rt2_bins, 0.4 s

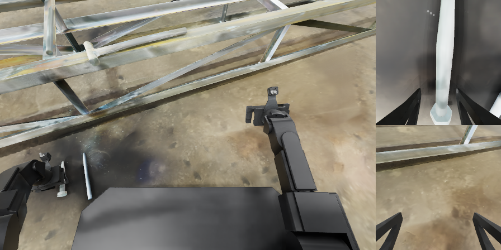R 600 -282 233, 82 -9 -56, -1 -99 15, 99. L 354 543 22, -6 -2 -100, 38 -93 0, 49. Base. Camera 218 23 764, 50 -2 -87, -1 -100 2

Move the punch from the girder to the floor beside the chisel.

0 127 129 126 128 132 129 3 126 129 132 126 134 131 128 128 128 128
